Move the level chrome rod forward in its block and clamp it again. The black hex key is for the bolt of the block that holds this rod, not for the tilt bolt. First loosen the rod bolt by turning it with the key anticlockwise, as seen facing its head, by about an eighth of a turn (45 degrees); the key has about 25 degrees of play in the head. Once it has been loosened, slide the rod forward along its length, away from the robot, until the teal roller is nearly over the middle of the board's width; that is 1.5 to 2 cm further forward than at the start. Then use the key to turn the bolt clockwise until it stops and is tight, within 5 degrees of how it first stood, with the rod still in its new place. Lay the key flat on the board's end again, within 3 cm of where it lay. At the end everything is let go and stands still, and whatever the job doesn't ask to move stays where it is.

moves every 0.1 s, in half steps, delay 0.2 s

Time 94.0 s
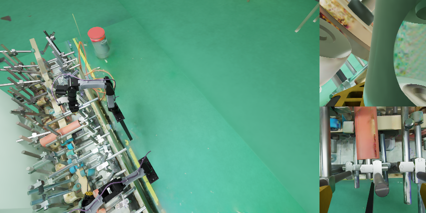C561 R327771398458588477449498586093 L365836252448552567423437489006

L503506499499500497495
L502506497
L501506498
L501504498
L501504498
L501504498
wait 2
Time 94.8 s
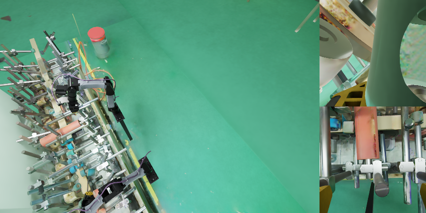C561 R327771398458588477449498586093 L365837252448553567423438489006

hold
L502504501
L502504501
L502504501
L503502499498504503495
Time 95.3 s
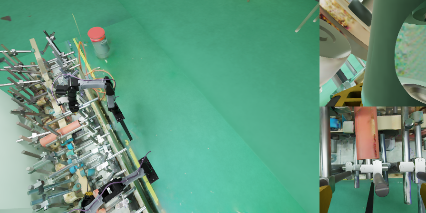C561 R327771398458588477449498586093 L365836252448553567423438489006

L503500499496508507495
L503498499493512512495
L504498500491514514495
L508502503490516515495
L507502504490518515495
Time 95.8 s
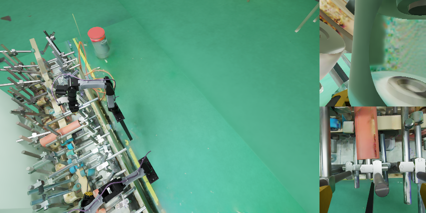C561 R327771398458588477449498586093 L365835252448553567425434494006

L507500504488520516495
L508498503487520518495
L511502502485522517495
L513502501485522517495
L514500497482522517495
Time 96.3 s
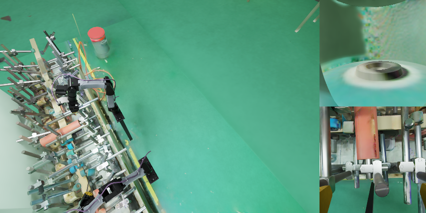C561 R327771398458588477449498586093 L366833252450553569432427507006

L517502496480522516495
L517502492482522517495
L516496489482522517495
L513496487486518515495
L516500486488514511495
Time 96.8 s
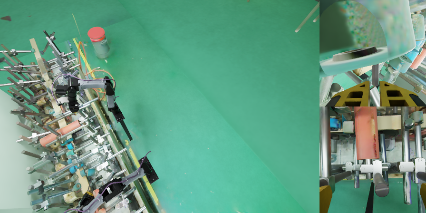C561 R327771398458588477449498586093 L367831252454556569442422524006

L518504486489512510495
L518506486489510510495
L515500483491508511495
L513496482491508511495
L515490483492506509495
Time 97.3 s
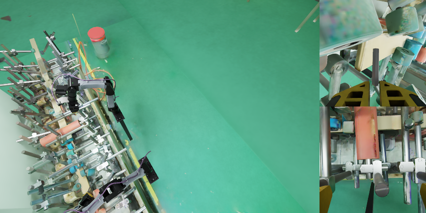C561 R327771398458588477449498586093 L368830250455558568449421534006

L511490486493504507495
L511488486494502506495
L511482483496500507495
L511478483496500507495
L512476481495498508495
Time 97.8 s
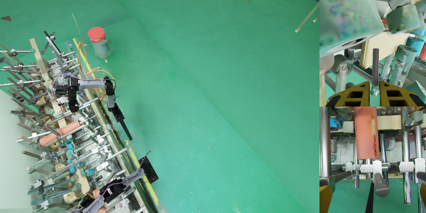C561 R327771398458588477449498586093 L370830249455558568452420537006

L507476485495500508495
L506478490496500507495
L504478493496500507495
L504476493496500507495
L504476493496500507495
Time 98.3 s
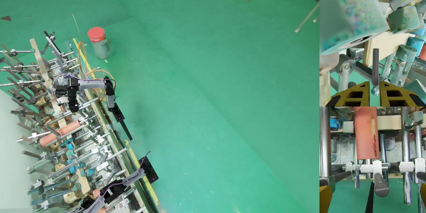C561 R327771398458588477449498586093 L371829247454558567452420537006

L504478493496500507495
L503478495497500505495
L502480497
L503486499
L501494503
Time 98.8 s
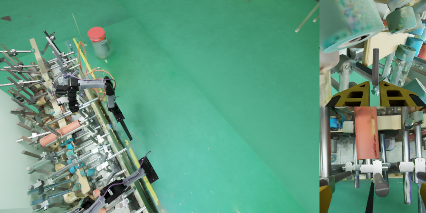C561 R327771398458588477449498586093 L371827246453558566454420538005

hold
hold
hold
R517498492502486504460
R534496484506470509460
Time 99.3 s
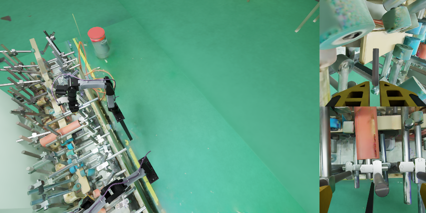C561 R327771398458588477449498586093 L371826246453558566455420539005

R551494480508458514460
R561492474508450517472
R563490476508448517482
R559492473508448517500
R559498473509448515500
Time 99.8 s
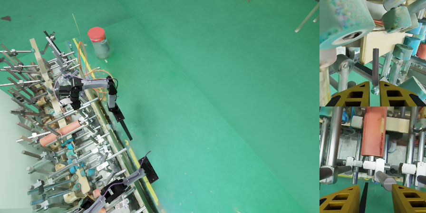C561 R335769395457586472433490573027 L371826246453558566455420539005

R561500474509448515500
R562500477511448516500 L500480504499498502495
R560500479511448516500 L497456508
R557502481510450514500 L499428513498494503495
R552504485510454514500 L500406519499492506495
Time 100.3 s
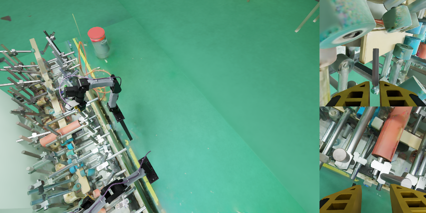C561 R345768390458583463415478548026 L372826246453558566454420538005

R544506490510462511500 L500408519499492506495
R543506492511466509500 L507414526501492506495
R542506493510468511500 L512422534505492503495
R541506495510468511500 L516426538509492501495
R539506498510468511500 L515422545508492503495
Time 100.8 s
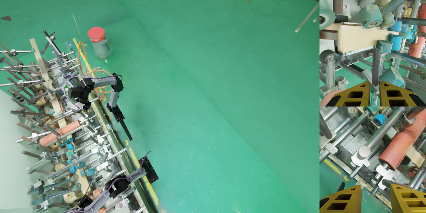C561 R353767386461581456408469524026 L374809249447558562457419539005

R538506500511468512500 L517420551510494504495
R538508500511468512500 L518424554511494502495
R538510500511468512500 L517428560509496501495
R537508502510468514500 L516432564510498499495
R535508501510470514500 L515436566509498496495
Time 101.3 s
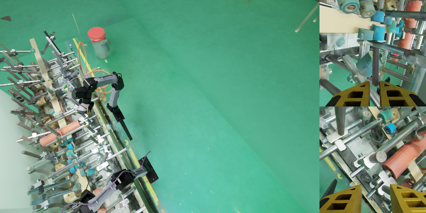C561 R360766384465579451408461504026 L379794257444555561457417535005

R535508501512470515500 L513440570509498496495
R534508502512470515500 L513444574510498495495
R531510503512470515500 L513448574509500494495
R530510505510472514500 L510448575510500492495
R530510505510470514500 L510452575508500491495
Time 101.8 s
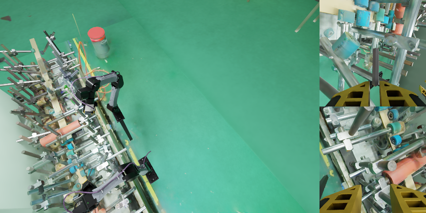C561 R367766382469578446413453483026 L383781271445554563456417533005

R530508505509470515500 L510456575509500489495
R530508505511470516500 L509458576507500488495
R530508505511470516500 L509460576506500487495
R527508505511472516500 L508464574504500486495
R525508506508472517500 L509464572501500487495
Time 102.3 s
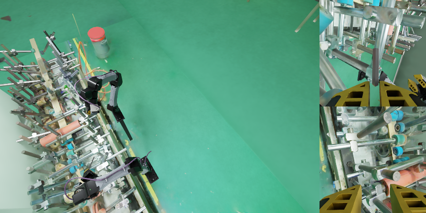C561 R374766380474578442423448464026 L386772287450553568454417531005

R526508507508472517500 L507462571499500487495
R525508506508472517500 L507460568497498489495
R525508506508472517500 L506458570496498491495
R523510505508472517500 L507460571496498491495
R524510508507472519500 L505460571496498491495
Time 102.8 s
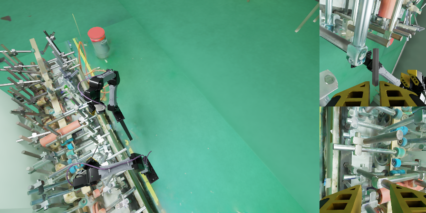C561 R380765379480577439437442448026 L390766304459556572447421531005

R524508508507472519500 L506466573497498489495
R524508508507472519500 L508470574496498488495
R520508506507474519500 L507472571496498488495
R520508506506474520500 L512476571496498488495
R519508507506472520500 L515482571497498486495
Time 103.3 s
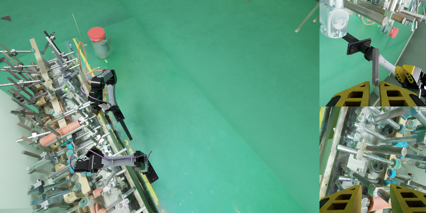C561 R387765379486577437455439435026 L395761321469559575441427534005

R517508506506474520500 L515488571497498486495
R516508508504474519500 L518496568497498486495
R519508507504472519500 L521502568499500487495
R519508507504474519500 L522506566497500489495
R519508507503472521500 L524520563499500487495
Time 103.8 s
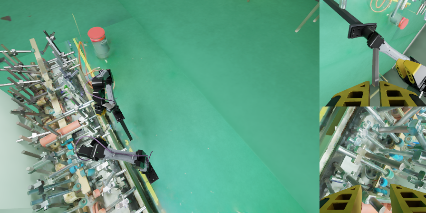C561 R393765378491576436475436428026 L402760337482562576434435538005

R519508507503472521500 L522530563499500487495
R517508506503474521500 L517532560499500490495
R520508506504470524500 L515532559501500491495
R525508506503468525500 L517532560501500494495
R515506507501474522500 L503522547501498498495
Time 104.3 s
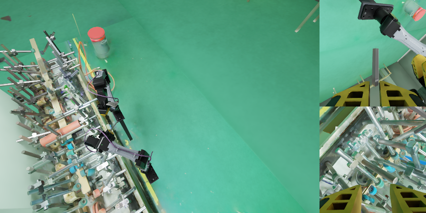C561 R399765379498575434496434425026 L414767349499565576426448543005

R517506506500472523500 L498518544503498502495
R520506506498470525500 L495516542503498502495
R532506506499462528500 L490514534504498505495
R532508506498460529500 L483502527504498509495
R531510503499460532500 L473492516504496512495
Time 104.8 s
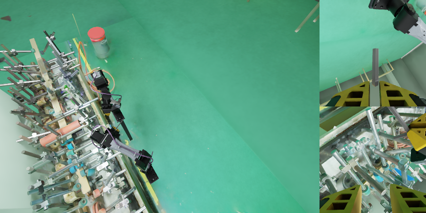C561 R406764380506574433521433428026 L421773356508565576423456546005

R532510501499460532500 L474490515503496514495
R532510501497462531500 L474490515503496514495
R532508501495464530500 L474490515503496514495
R529506502494466529500 L476492511503498514495
R528506501493468526500 L480492509503498511495
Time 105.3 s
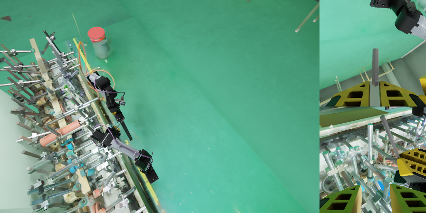C561 R415765381515574434550437440026 L420773357507565576423456545005

R526504500494470525500 L485494505502498508495
R524504499493474522500 L491496504
R517502496494482517500 L496496502
R514500497493484515500
R512500496491486514500
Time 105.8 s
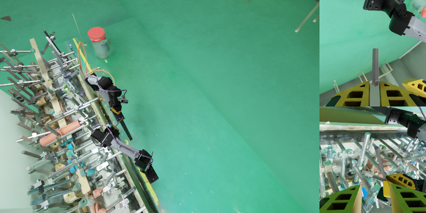C561 R421766383519575436568443453026 L418773358503564577424451543005

R515498498493484512500
R517500496493486512500
R518500495493486512500
R518498495493486512500
R513498491493492507500
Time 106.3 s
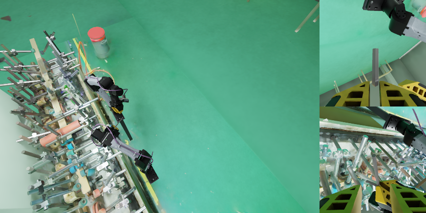C561 R424766384522575437575446461026 L418773358503564577424451544005

R508498491494496506500
R505496492493498503500
R503496492493500503500
R503496492493500503500
R503498492493500503500
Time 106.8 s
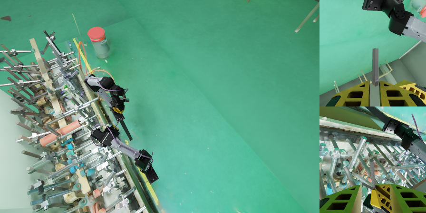C561 R425766384522575438577447465026 L418773358503564577424451543005

R503498492
R501500494
R502502497
hold
hold
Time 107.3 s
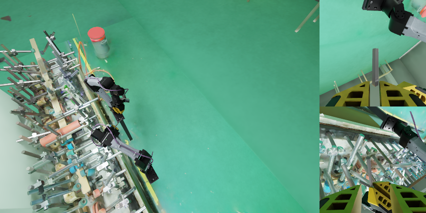C561 R425765383522573435578447466026 L418773358503564577424451543005

hold
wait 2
R500510500
R501520498503498499500
R502524497
R505520496
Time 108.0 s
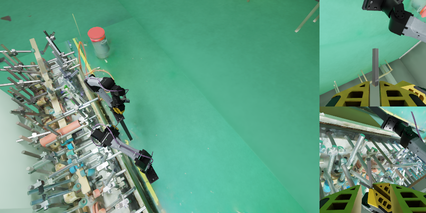C561 R426767382520574436579449466026 L418773358503564577424451543005

R506514499503498495500
R503510499503498492500
R502510501503498492500
R502512501503498492500
R503506502503498492500
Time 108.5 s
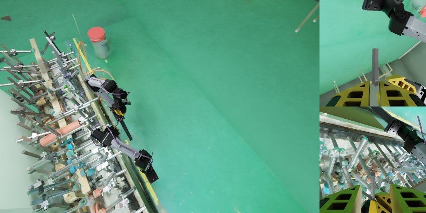C561 R427772381519575437581451466026 L418773358503564577424451543005

R501502503503500492500
R501496503503500492500
R500496504503500492500
R497498505503500495500
R499498506503500495500
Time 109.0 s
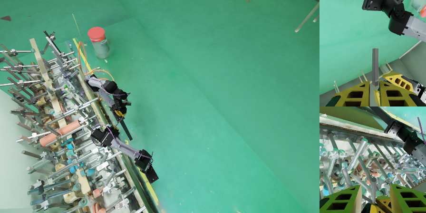C561 R427773381520575437580451467026 L418773358503564577424451543005

R497498505
R498498503
hold
hold
hold
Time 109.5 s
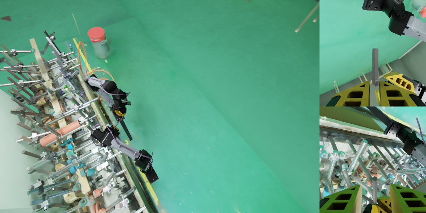C561 R427773381522575438579449466026 L418773358503564577424451544005

hold
hold
R499502494
R497506489499502502500
R500510486498502503500
R503514483
